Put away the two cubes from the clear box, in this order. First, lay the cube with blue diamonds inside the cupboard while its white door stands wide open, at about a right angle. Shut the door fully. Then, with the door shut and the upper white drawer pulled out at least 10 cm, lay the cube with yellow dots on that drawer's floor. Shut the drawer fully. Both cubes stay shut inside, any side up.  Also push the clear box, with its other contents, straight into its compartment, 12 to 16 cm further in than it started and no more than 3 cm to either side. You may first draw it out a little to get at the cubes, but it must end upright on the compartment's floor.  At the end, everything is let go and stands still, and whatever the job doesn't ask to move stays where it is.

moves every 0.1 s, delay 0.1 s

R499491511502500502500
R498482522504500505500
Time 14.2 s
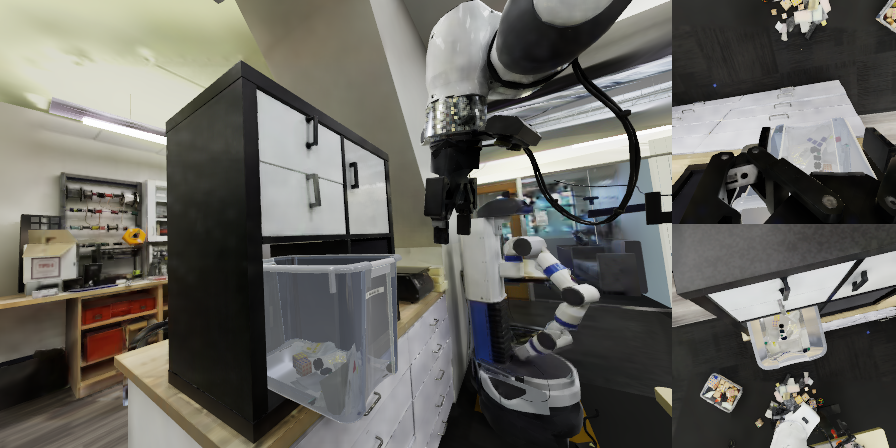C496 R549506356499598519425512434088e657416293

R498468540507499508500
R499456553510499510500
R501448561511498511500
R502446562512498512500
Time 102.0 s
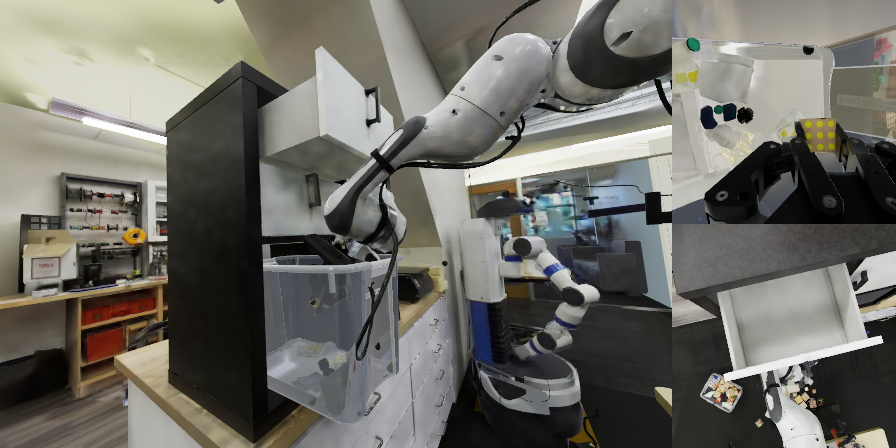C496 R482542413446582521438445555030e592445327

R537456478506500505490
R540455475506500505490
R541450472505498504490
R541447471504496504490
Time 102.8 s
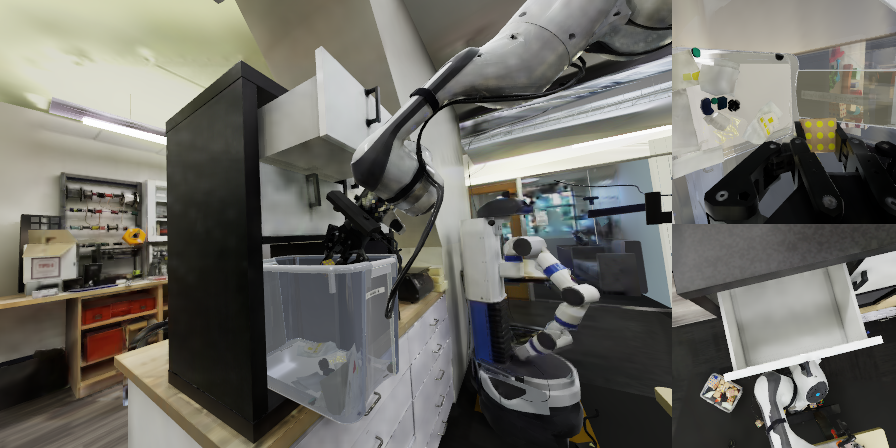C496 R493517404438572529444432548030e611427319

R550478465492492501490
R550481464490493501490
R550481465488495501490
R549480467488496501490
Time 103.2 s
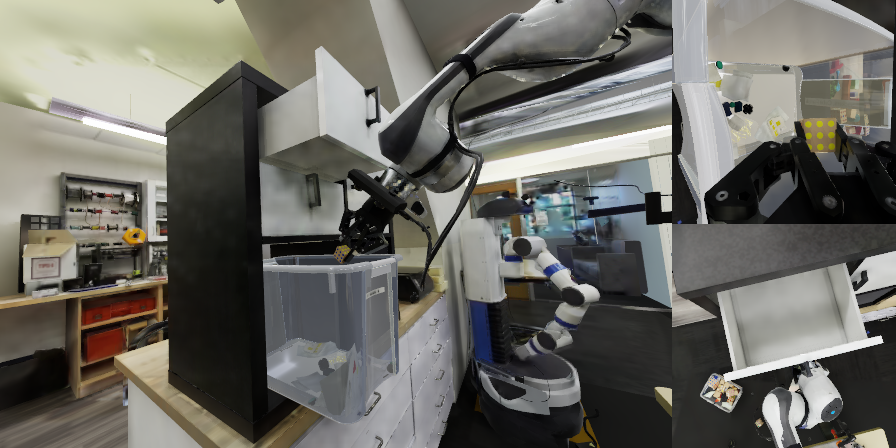C496 R503509396435572522443434549030e625420316

R554469462484497502490
R558459457481497504490
R559448455479497504490
R548459464484498504490
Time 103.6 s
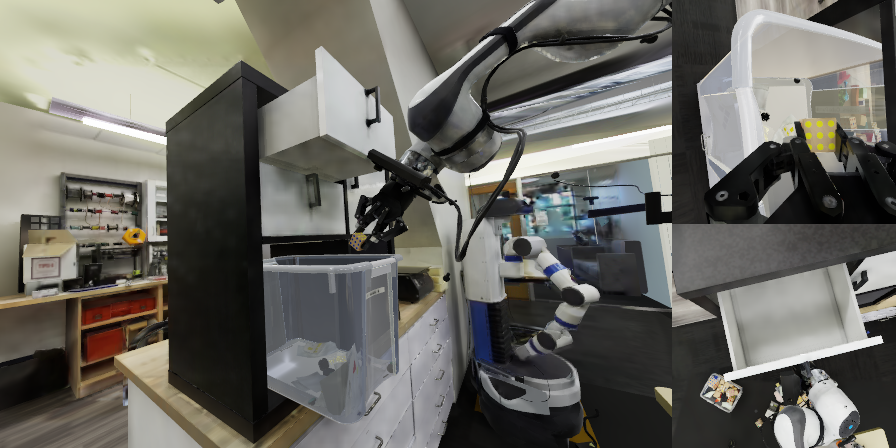C496 R513501388433573512443439555030e640417313

R546456464484498504490
R541454465484498503490
R539446465483498502490
R537436467483499501490
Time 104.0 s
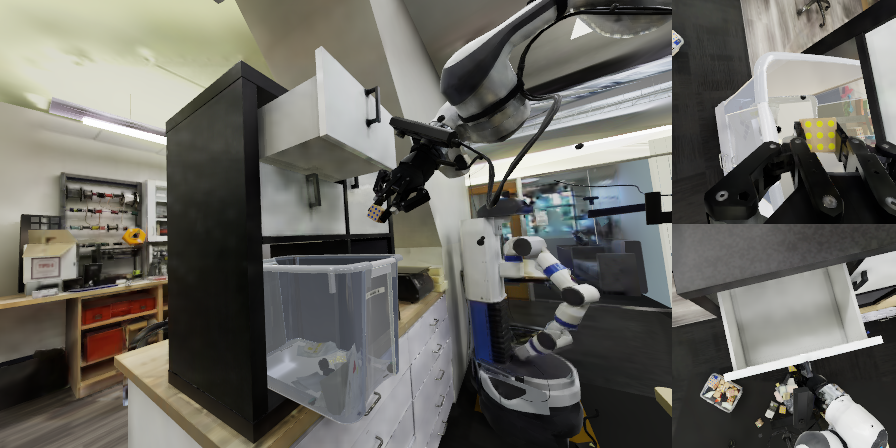C496 R523485379430572500444446563030e658416308

R535430470484500500490
R532429473485501499490
R528431477486501499490
R522434481487502498490
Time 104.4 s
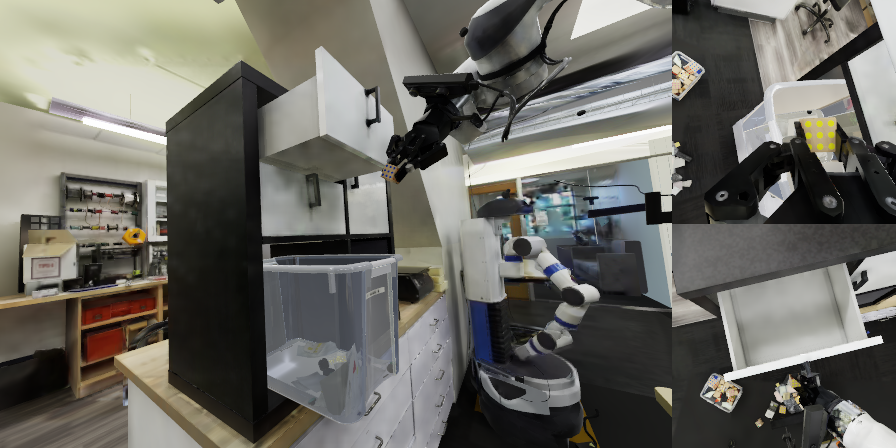C496 R530466373430571492445453569030e667417304

R517435484488503497490
R510435488489504496490
R505434492490505496490
R499434496490506496490
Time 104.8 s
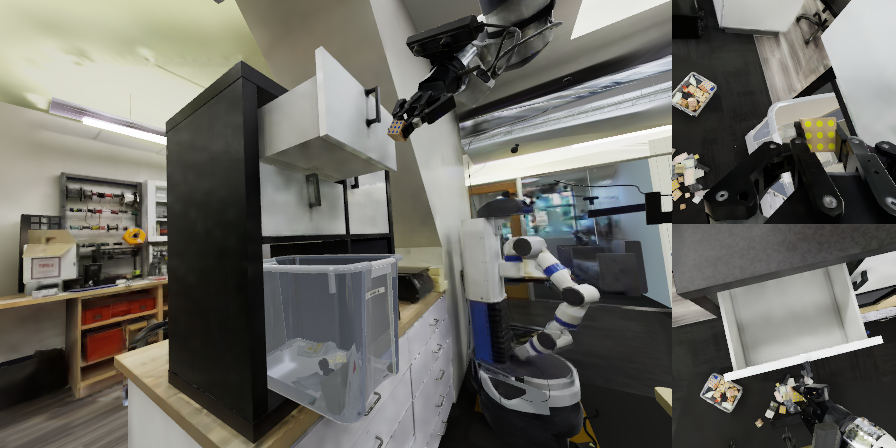C496 R533444367430571487447461575030e670417301

R495435500491507495490
R489437506491509495490
R485438510491510494490
R479440518491513494490
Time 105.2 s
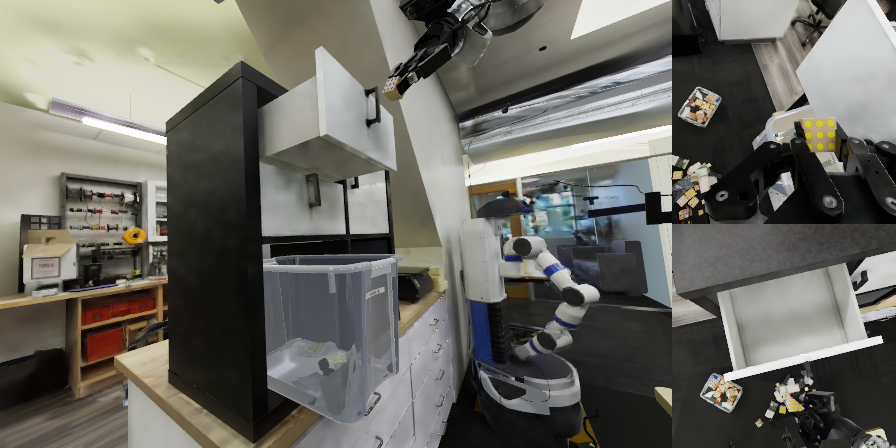C496 R531426366430571488452467581030e665417303

R475442525491514494490
R469450534492517494490
R464457541492518494490
R461473544493518494490
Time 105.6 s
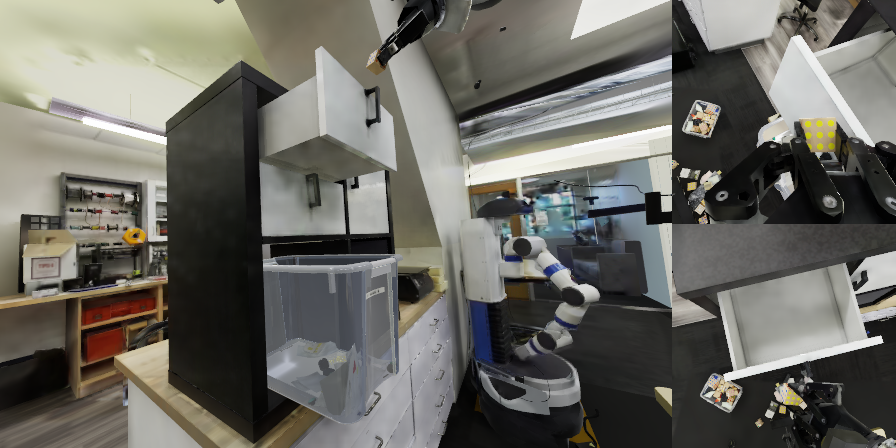C496 R523408373431572494466475591030e650416309

R461485544494517494490
R466494539495515494490
R469503536495514494490
R471509534495513494490
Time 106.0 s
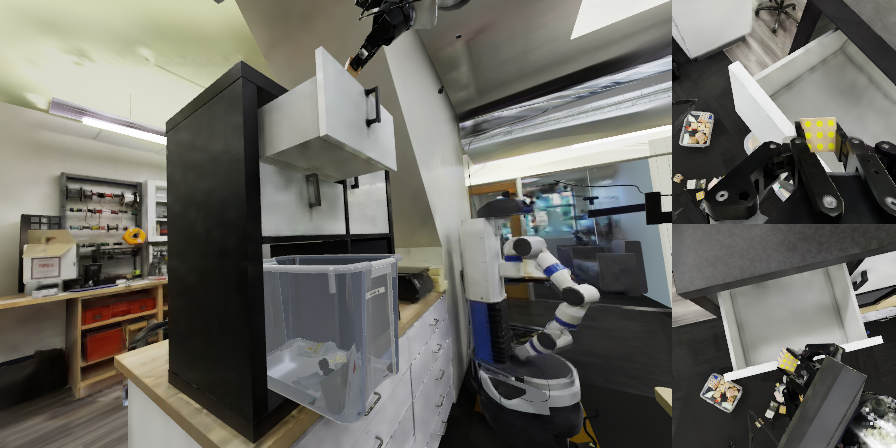C496 R512405383433575501479480596030e636418317

R474513532496513494490
R476519531496512493490
R477524530496512492490
R480525527496511493490
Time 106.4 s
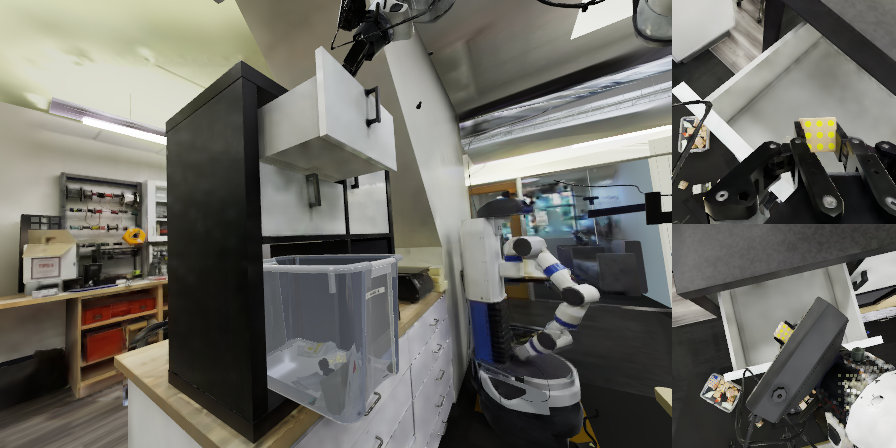C496 R502412393438579507492485599030e622423324

R483529526496510492490
R486533523496510491490
R489533520496509491490
R494537517496508489490
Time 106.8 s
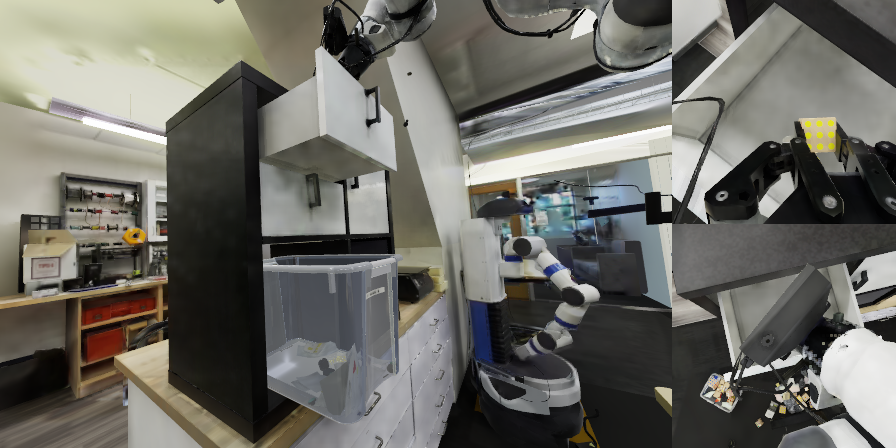C496 R497421399444582509500489599030e614429330

R498538513495507489490
R502535510496506489490
R505531507496504491490
R508525503496503492490
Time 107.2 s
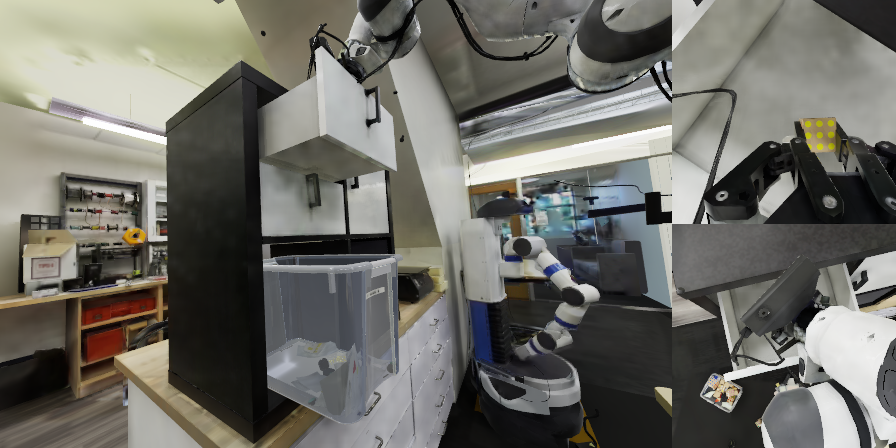C496 R494434404454588509506493600030e607435335

R510520500496502493490
R511515498496501494490
R510512497497500495490
R509510496497499496490
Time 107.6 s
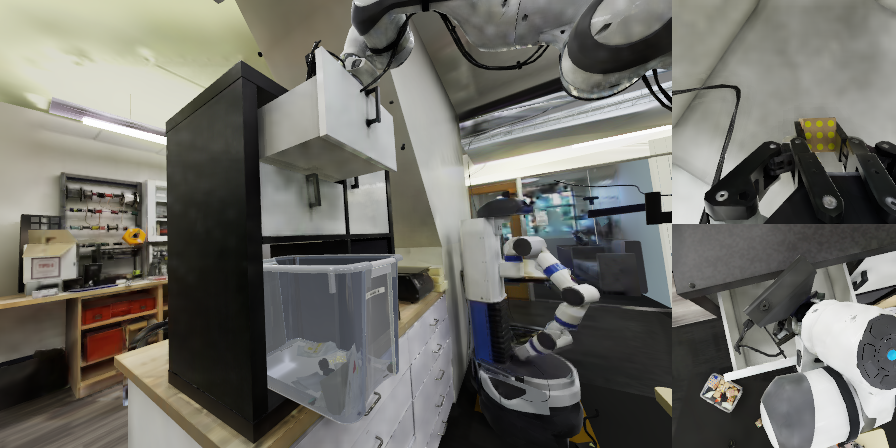C496 R495440405458590507508496600030e605437336

R508510495497498496490
R508510494497497496490
R507510493497497497490
R507510493497496497490
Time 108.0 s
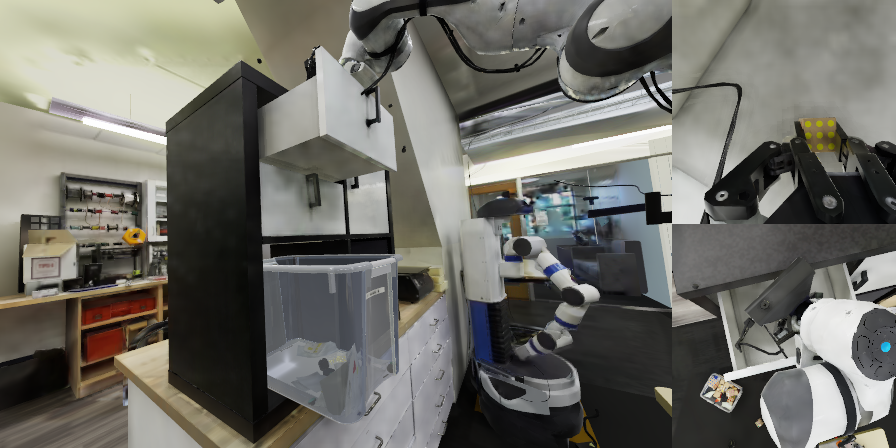C496 R495443405460591506507497600030e605437336

R507508493497496497490
R507505493498496498490
R506502493498496498490e504495496
R506501493498496499518
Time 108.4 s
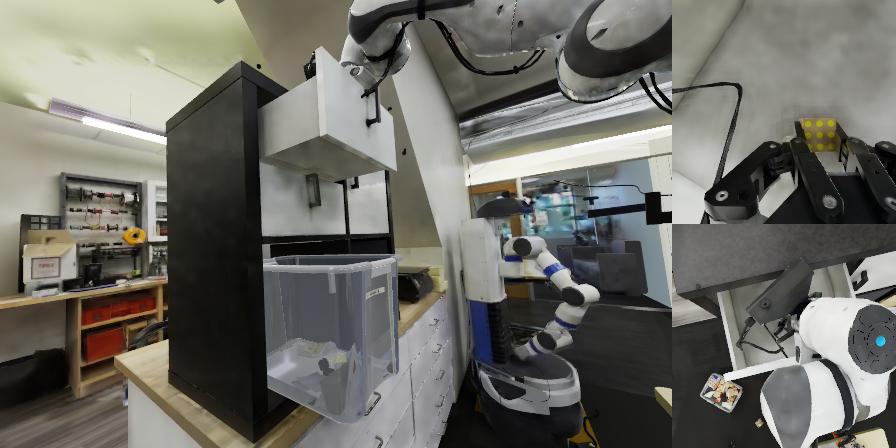C496 R495445405461592505507498600030e604438336

R506500493499496499518e504495496
R506500493499496499518
R506500493498497499512
R506499493
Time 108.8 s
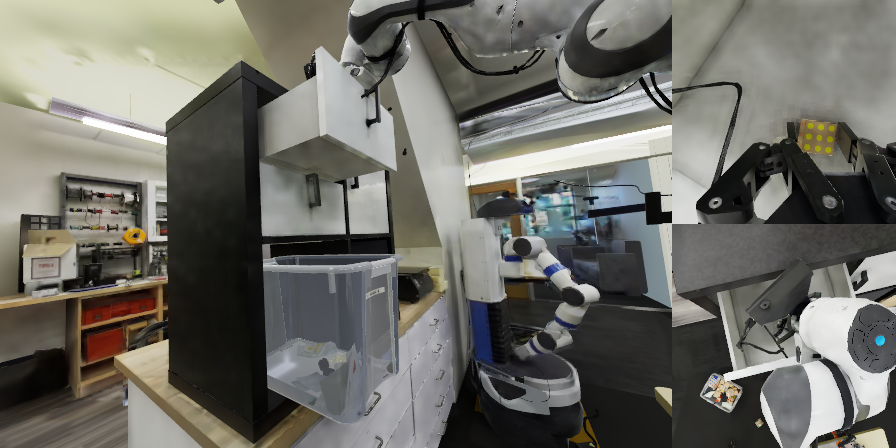C496 R495446404462592504505498600048e605437336

R505498495
R503498496
R502499497
hold
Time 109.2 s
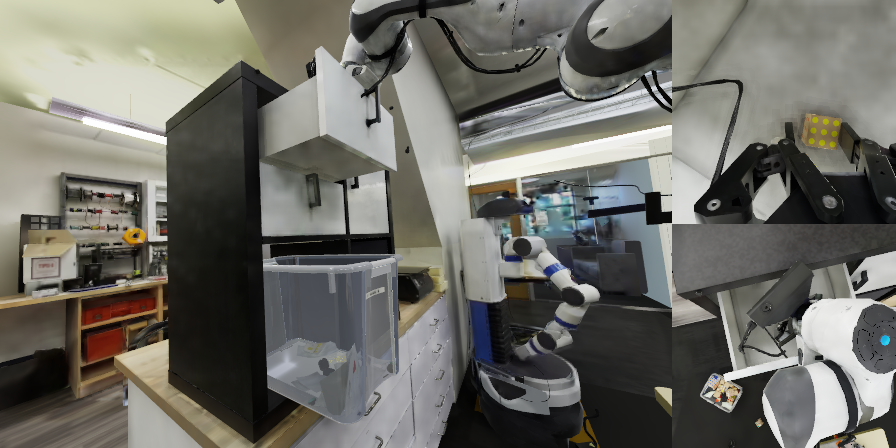C496 R496445403462593503504499600048e605437336

hold
hold
hold
R498500502
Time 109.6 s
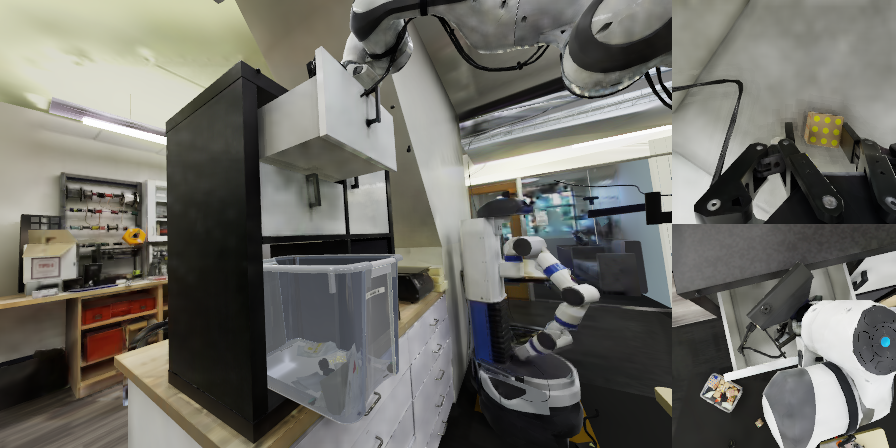C496 R497445403463593502504500600048e606436335

R498499502
R498499502
R498499502
R498499502
R498499502
R498499502
R498499502
R498499502
R499499501
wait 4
R502492505504497500500
R505483509507495501500
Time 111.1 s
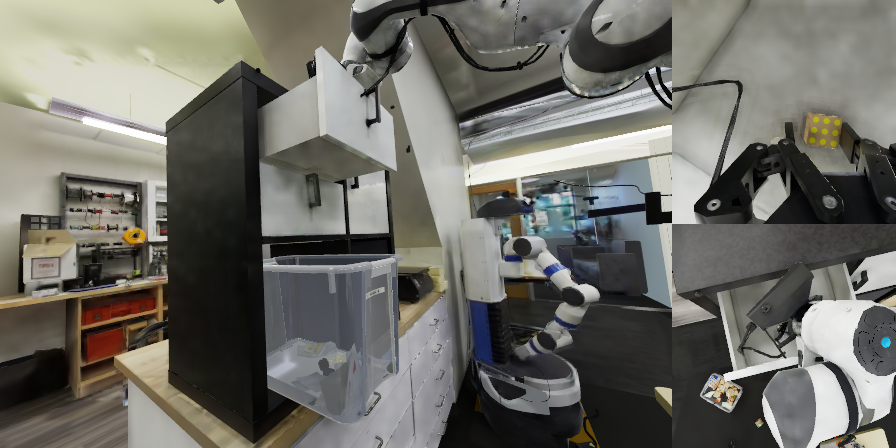C496 R497445403462593502504499600048e606436335

R502473511511494503460
R497467511514494505460
R495464505515493507460
R496462499516492507464
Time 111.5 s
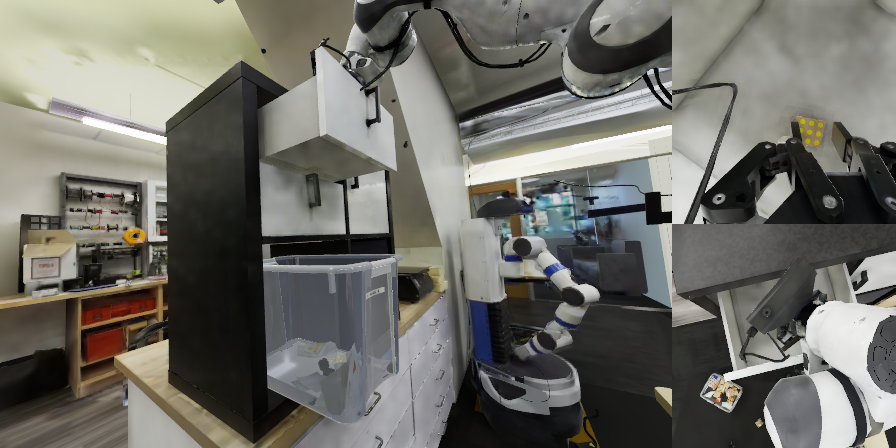C496 R496437405456590508499490600032e606436335

R503462489515490506473
R510463481514489505482
R517466474513487503491
R522470470513486501500
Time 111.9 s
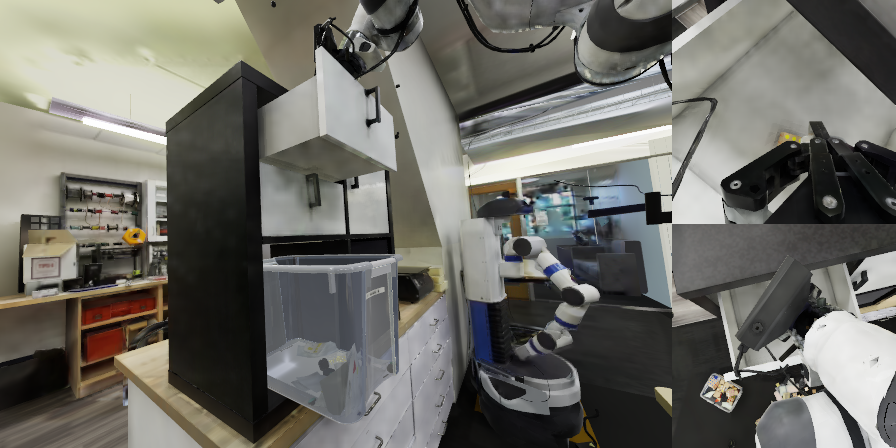C496 R493424405447583517491474596001e610432331

R526473466513485499500
R527476463514484498500
R528479462514484497500
R529482462514484496500
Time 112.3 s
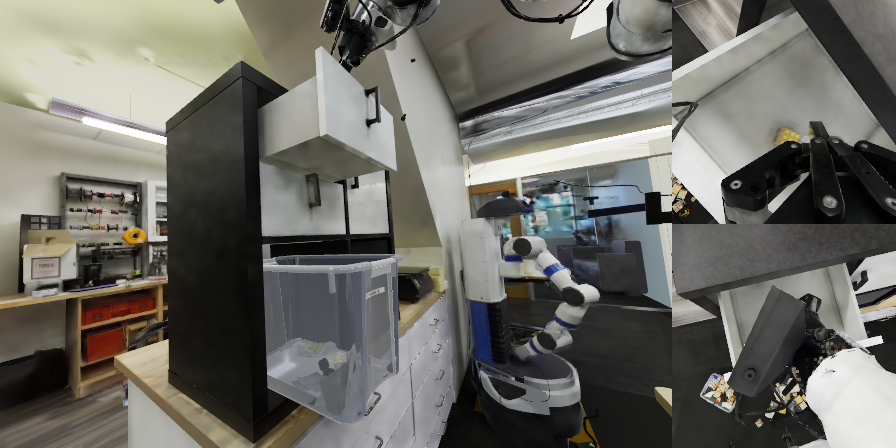C496 R498412397442579521479461590000e618425324

R530487463514484495500
R531490464515485495500
R532496463515485494500
R533500462515484494500
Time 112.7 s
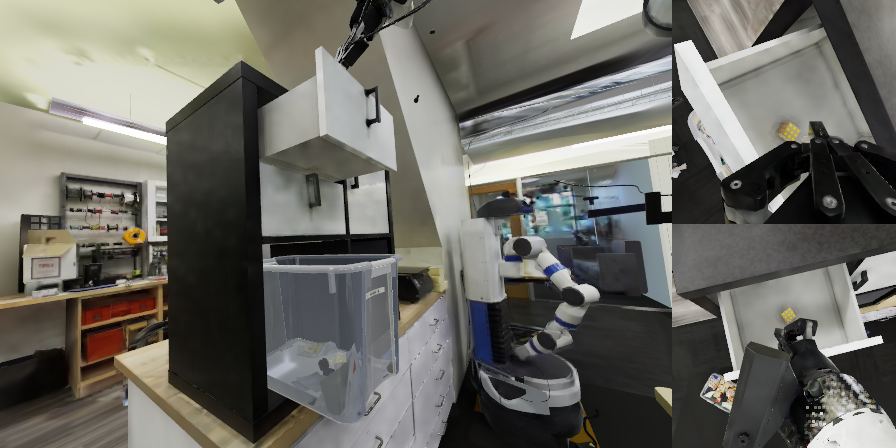C496 R504404388440577523466450579000e628420318

R535506460516483493500
R536510459518482492500
R535517460518482490500
R533522462519482489500
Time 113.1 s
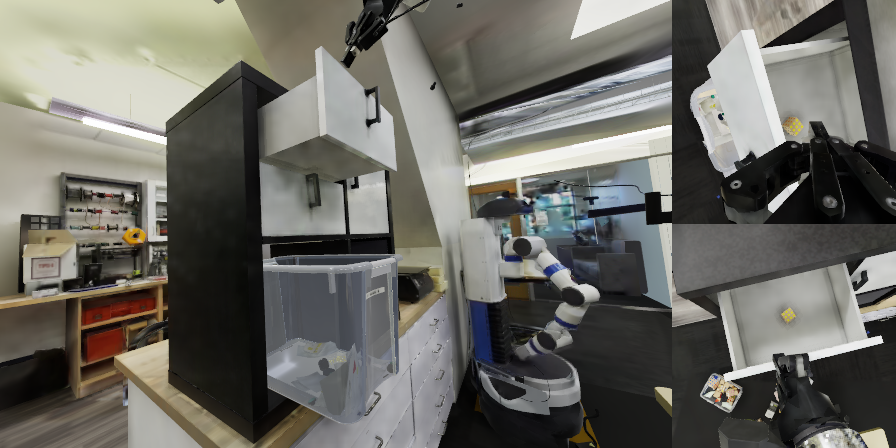C496 R511402379440576525451441564000e639416312

R529528467518482489500
R526531472518483489500
R521540479518484491500
R518547484520485493500
